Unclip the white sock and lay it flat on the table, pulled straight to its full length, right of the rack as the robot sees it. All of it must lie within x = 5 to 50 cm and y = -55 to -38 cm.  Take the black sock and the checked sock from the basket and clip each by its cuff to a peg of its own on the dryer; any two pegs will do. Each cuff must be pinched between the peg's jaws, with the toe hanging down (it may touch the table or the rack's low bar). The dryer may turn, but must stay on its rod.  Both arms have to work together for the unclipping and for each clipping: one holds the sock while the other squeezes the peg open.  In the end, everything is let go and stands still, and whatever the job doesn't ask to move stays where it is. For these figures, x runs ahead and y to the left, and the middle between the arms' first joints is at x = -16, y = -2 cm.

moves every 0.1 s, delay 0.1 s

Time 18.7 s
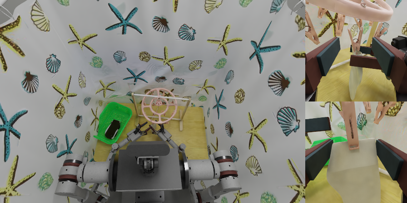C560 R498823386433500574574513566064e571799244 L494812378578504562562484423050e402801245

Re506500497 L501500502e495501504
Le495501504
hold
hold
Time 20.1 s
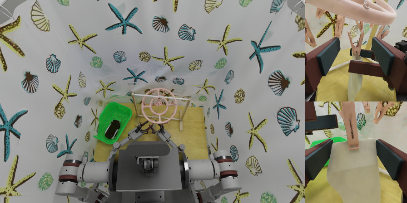C560 R498823386434500575575514565064e572799243 L496812381578503562561482423050e402802248

L505498505
L505498504e496502507
L504499503e495502507
L504500502499500500500
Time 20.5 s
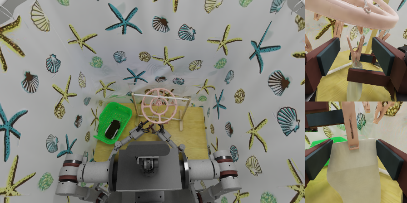C560 R498823386434500575575514565064e572799243 L499810383579503562561481423050e403802251

L503499503
L503499502
L503499502
L503499502e495501506
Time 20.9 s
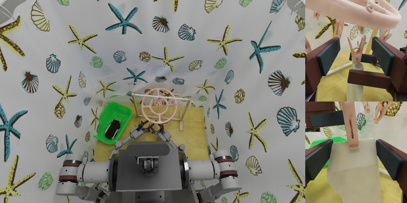C560 R498823386434500575575514565064e572799243 L499811384578504562561481424050e403803252

L502499502e494501506
L502499501
L502499501
L502499502
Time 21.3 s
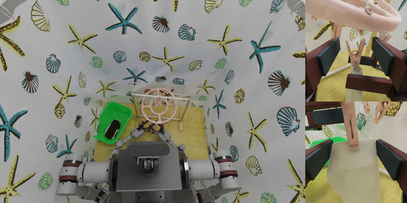C560 R498823386434500575575514565064e572799243 L501810384578504562561480423050e403803254

L502500502499500499500
L502500502
L502500501e495501504
L502499501e495501505
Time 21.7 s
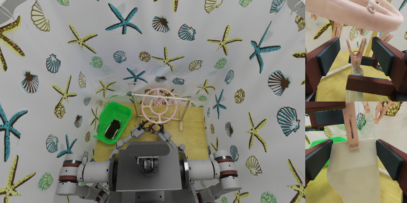C560 R498823386434500575575514565064e572799243 L501810385578504562561479424050e403803254

L502499501
L501499502
L501500501
L501500500500500500460
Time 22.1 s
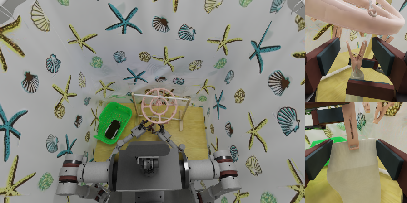C560 R498823386434500575575514565064e572799243 L502810386578503562561479424050e402803256

L501500500500500500460
L500500500500500500461
L500500500500500500478
L500500500500500500489
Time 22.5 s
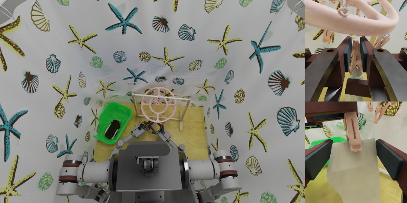C560 R498823386435500576575514565064e572799243 L502810386578504562561479424013e402803256

L500500500500500500489
L500500500500500500489
hold
hold
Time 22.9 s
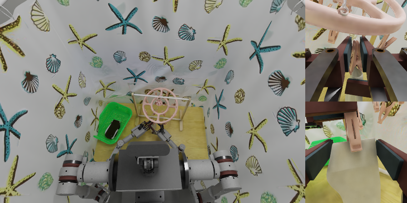C560 R498823386434500576575514565064e572799243 L502810386578504562561479424013e402803256

hold
hold
hold
L499492501
L498484503
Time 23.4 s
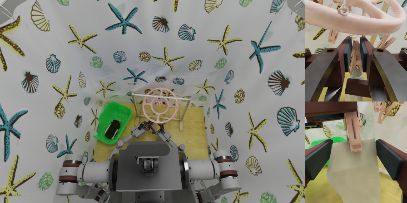C560 R498823386434500576575514565064e572799243 L502809386579504562561479424013e402803256

L498481503
L497481503
L498488502
L500496501e496501503
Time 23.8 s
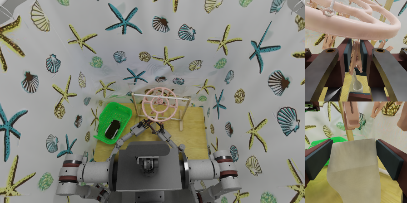C560 R498823386434500576575514565064e572799243 L501802387578504562561480424012e404803256

Le495501503
hold
hold
hold
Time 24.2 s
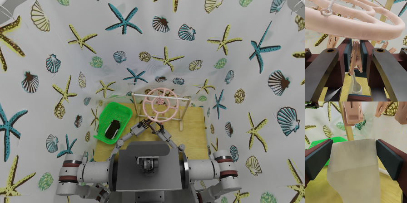C560 R498823386434500576575514565064e572799243 L501802387578503562561479424012e404803256

hold
hold
hold
R501501497499501500500e498498496
R504503490499502501500e498496489
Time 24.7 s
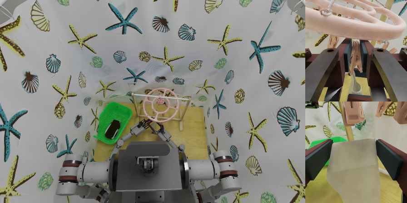C560 R499823386435500576575514565064e572798242 L501802387578503562561479424012e404803256

R506506481499502503500e500492481
R510509472498503504500e500488474
R515510465497504504500e500483465
R520510458496506504500e500478459
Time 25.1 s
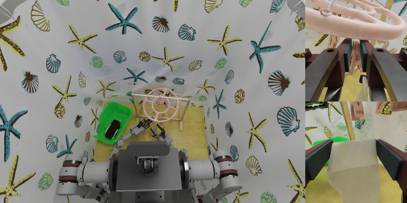C560 R503825375438498579577518561064e572793231 L501802387578503562561479424012e404803256

R526509453496508504500e501473455
R532508449496509504500e501467452
R538507447496511503500e500462452
R545505446496514501500e500457452
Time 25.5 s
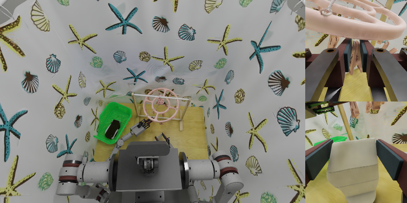C560 R514827358448499585583525551064e572782215 L501802387578503562561479424012e404803256

R550503445495515499500e500452453
R555501444494516498500e501448456
R560499444494517496500e501446460
R562498444494517494500e500444465
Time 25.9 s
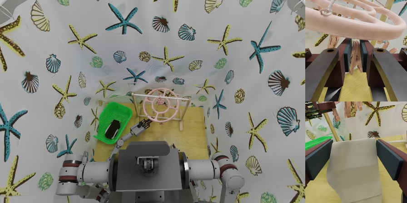C560 R537827336469505595592525529064e573762197 L501802387578503562561479424012e404803256

R563497445493517493500e500445471
R562495446493516491500e500446475
R558493449493515491500e501449480
R554492453493513491500e501453485
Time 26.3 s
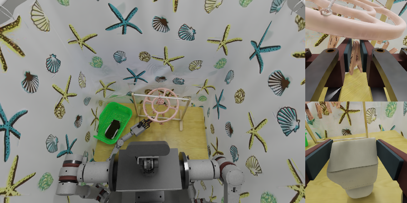C560 R564825315495515599599515503064e573740185 L501802387578503562561479424012e404803256

R546492459493511491500e500459489
R538492466494509493500e500466492
R527493475496506495500e500475495
R516496486497504497500e500486498
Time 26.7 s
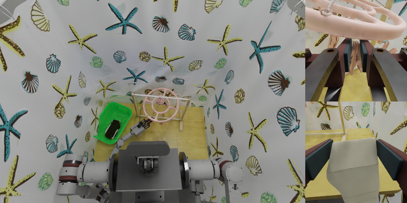C560 R582821300512523597599502487064e573725181 L501802387578503562561479424012e404803256

R505499495e500495499
hold
hold
hold
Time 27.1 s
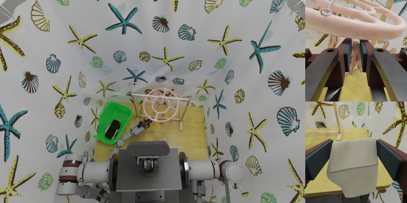C560 R585820298515524596599500485064e573722180 L501802387578503562561479424012e404803256

hold
hold
hold
hold
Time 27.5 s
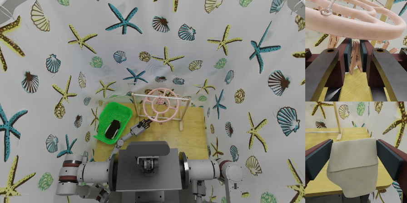C560 R585820298515524596599500485064e573722180 L501802387578503562561479424012e404803256

hold
hold
hold
hold
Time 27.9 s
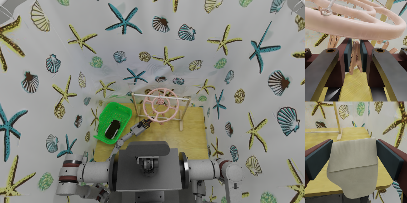C560 R585820298515524596599500485064e573722180 L501802387578503562561479424012e404803256

hold
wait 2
R500504501499500500500e501501500
R500516504493500501500e501502500
R500528507487500503500e500502500
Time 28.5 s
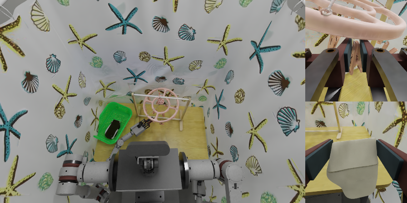C560 R585824298515530594599500484064e574722180 L501802387578503562561479424012e404803256

R500532507485500503500e499503501
R500531504485501503500e499504501
R500525501487501502500e500503501
R500515500491501501500e500502500
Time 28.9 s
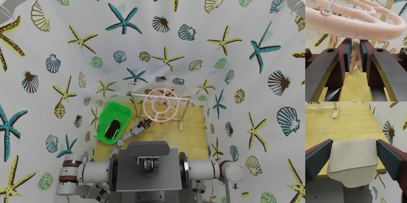C560 R585837299514551585599500484064e574723181 L501802387578503562561479424012e404803256

R500505501497500501500e500501500
hold
hold
hold
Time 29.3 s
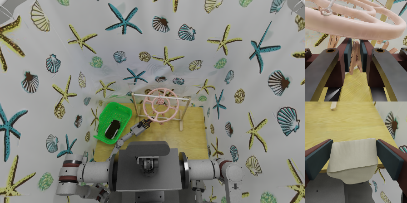C560 R585839299514554583599501484064e574723181 L501802387578503562561479424012e404803256

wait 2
R502501502500501499500e497502501
R505506509499501499500e497510503
R509512519498501499500e499521505
R513514529498501497500e501532508
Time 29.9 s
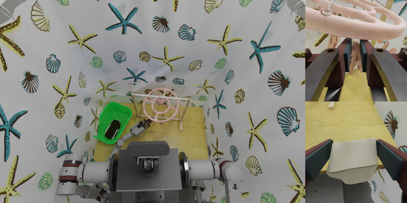C560 R587841301515555582598499483064e573727182 L501802387578503562561479424012e404803256

R515517537497502497500e501540511
R517518544497502498500e500547516
R518516550497502498500e500552521
R518513554496502497500e500554525
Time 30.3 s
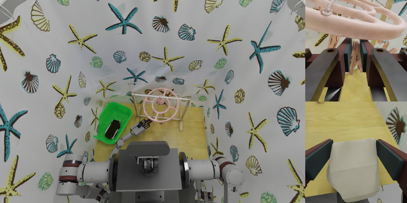C560 R593849316519559579598494480064e573743187 L501802387578503562561479424012e404803256

R515510556496502498500e499554530
R513506558497502500500e500554535
R511502557497501501500e501551538
R508497555497500501500e501547540
